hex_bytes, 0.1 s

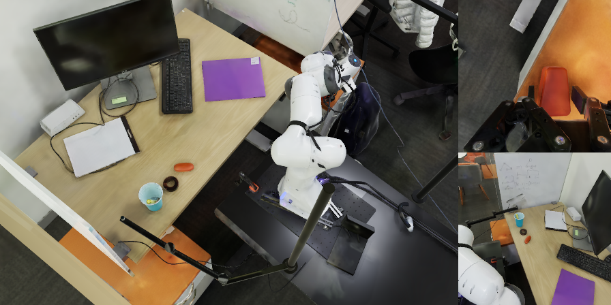R 513 1929 1344, -19 98 11, 13 -9 99, 56. Camera 1733, 0 89 46, 100 0 0

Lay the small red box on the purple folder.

800800800806804804D34
